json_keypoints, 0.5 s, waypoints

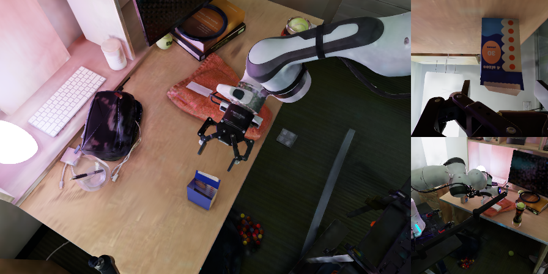R 584 149 126, -23 87 -43, -96 -27 -2, 87. Camera 413 351 804, 32 -32 -89, -69 -72 1
{"arm": {"points": [612.3, 44.4, 177.4, 636.0, 163.4, 126.6, 532.5, 134.6, 124.6]}}

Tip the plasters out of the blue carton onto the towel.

{"arm": {"points": [610.3, 42.4, 189.2, 631.3, 162.1, 138.6, 527.9, 131.3, 138.1]}}
